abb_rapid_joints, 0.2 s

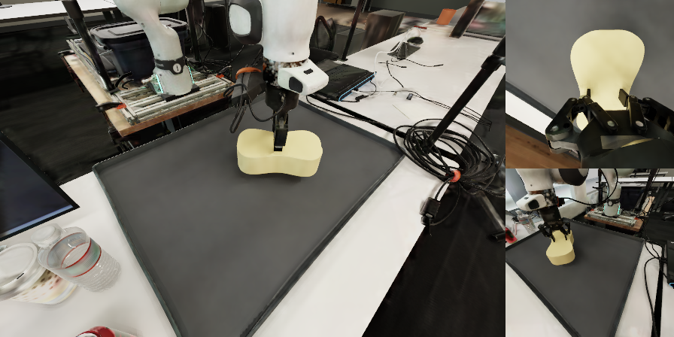R joints -2 28 0 -109 0 139 -45, 638 -18 120, 2 0 -100, -70 71 -2, 60. Camera 910 -357 469, -51 46 -72, 67 74 1
MoveAbsJ [-1.9,27.5,0.2,-109.0,0.4,138.9,-45.4], vmax, fine, tool0;
g_MoveTo 60.3;

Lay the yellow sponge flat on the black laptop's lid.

MoveAbsJ [-2.1,27.9,0.4,-108.2,0.5,136.8,-45.9], vmax, fine, tool0;
g_MoveTo 20.6;
